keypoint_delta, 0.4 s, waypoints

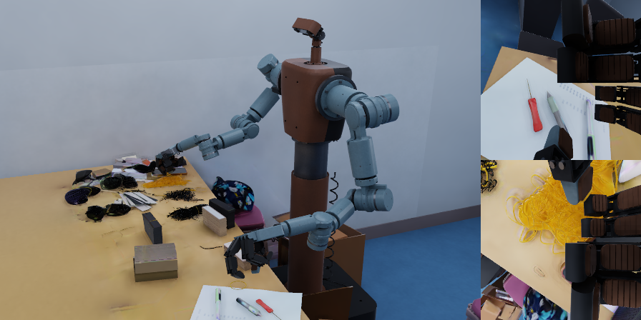R -327 862 2165, 30 93 -22, 45 -35 -82, 6, tips -71 -83 97, -68 -97 102, -45 -104 98, -14 -81 61, 5 -92 53. L 23 787 1227, 13 90 -42, -69 -22 -69, 47, tips -74 75 107, -79 132 114, -56 144 113, -12 83 61, 8 91 52. Camera 893, 0 34 94, 100 0 0

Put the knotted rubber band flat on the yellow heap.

R500503500502499496498502503t500500501i500500500m500500500r500500500l500500500 L500500500497498497503500503t501501499i500499500m500499500r500500500l500500500
